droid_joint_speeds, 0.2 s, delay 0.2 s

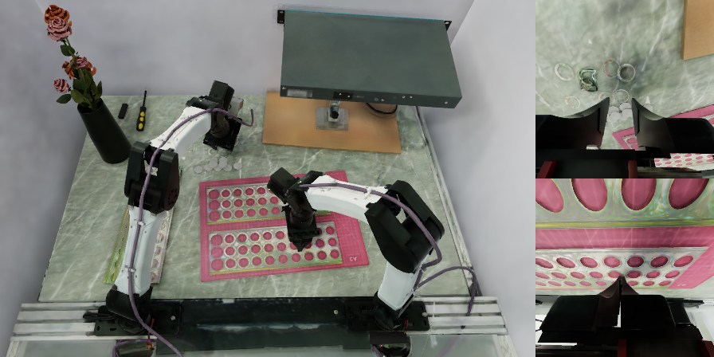R joints 43 102 62 -50 0 39, 185 -101 17, 0 0 -100, 8 -100 1, 0. L joints -21 139 120 -47 -1 -1, 506 119 28, 39 -13 -91, -33 -94 -1, 43. Camera -170 6 949, 52 -2 -85, -2 -100 1

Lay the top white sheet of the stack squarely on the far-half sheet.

[0.00, 0.00, 0.00, 0.00, 0.00, 0.00, 1.00, 0.00, 0.00, 0.01, 0.02, 0.02, 0.02, 0.48]
